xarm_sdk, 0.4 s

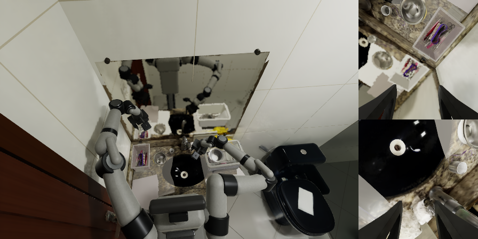R 396 -133 180, 3 39 -92, 55 76 34, 38. L 476 194 416, 0 0 -100, -58 82 0, 48. Camera -93 -5 1182, 62 -4 -79, -8 -100 -2
right.set_servo_cartesian([395.6, -133.3, 179.5, 159.7, -11.1, 148.3])
right.set_gripper_position(361)
left.set_servo_cartesian([476.4, 194.1, 416.1, -179.8, 0.0, -144.8])
left.set_gripper_position(453)

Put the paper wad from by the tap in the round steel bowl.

right.set_servo_cartesian([425.4, -152.8, 182.0, 167.2, -2.7, 162.5])
right.set_gripper_position(358)
left.set_gripper_position(457)
